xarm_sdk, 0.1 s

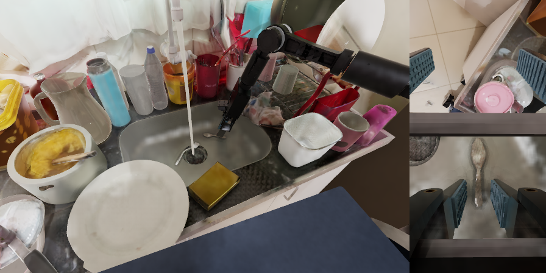R 564 -262 43, 12 22 -97, 88 -47 0, 27. L 351 500 303, 30 1 -95, 62 -76 19, 84. Base. Head -19 47. Camera 102 -22 573, 63 -24 -74, -32 -95 3
right.set_servo_cartesian([564.2, -261.7, 43.0, -179.9, -14.7, 61.9])
right.set_gripper_position(276)
left.set_servo_cartesian([350.7, 500.4, 303.2, 168.9, -13.7, 42.0])
left.set_gripper_position(850)
base.move(0.0, 0.0, 0.0)
head.move(-18.8, 47.0)

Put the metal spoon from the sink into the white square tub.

right.set_servo_cartesian([564.3, -262.4, 42.5, -180.0, -15.1, 61.9])
right.set_gripper_position(297)
left.set_servo_cartesian([350.7, 500.5, 303.2, 168.9, -13.7, 42.0])
base.move(0.0, 0.0, -0.1)
